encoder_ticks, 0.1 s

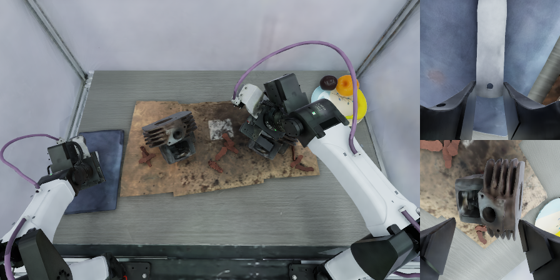R joints 27 100 101 -57 1 -33, 387 -136 221, 50 23 -83, 78 -54 32, 86. L joints 20 84 44 -20 -1 -2, 289 413 40, 47 18 -86, 38 -92 1, 32. Camera 38 21 842, 44 1 -90, 1 -100 -1
2353,3186,3199,1397,2064,1670,86,2280,3000,2544,1823,2037,2024,32

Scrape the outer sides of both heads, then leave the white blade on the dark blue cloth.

2314,3167,3215,1343,2074,1591,86,2281,3013,2510,1888,2023,2023,0
